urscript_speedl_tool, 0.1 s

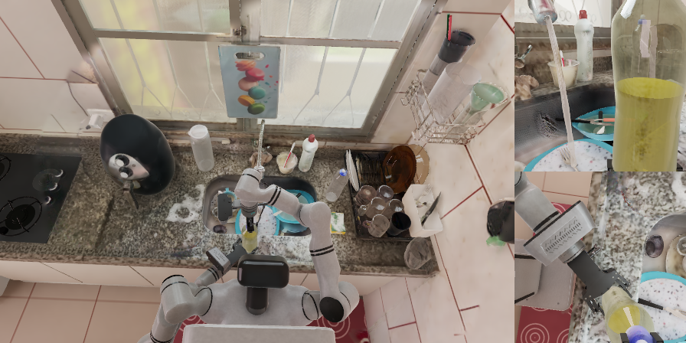R -11 1059 435, 0 100 0, -12 0 99, 28. L -13 1249 425, 67 30 68, 71 0 -70, 61. Camera 1281, 1 84 54, 100 -2 0

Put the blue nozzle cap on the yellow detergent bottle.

speedl(in_tool([0.000, 0.000, 0.000, 0.00, -0.01, 2.05]), a=5) # right
rq_move(196) # right
speedl(in_tool([0.000, 0.000, 0.000, 0.00, 0.00, 0.00]), a=5) # left
rq_move(77) # left
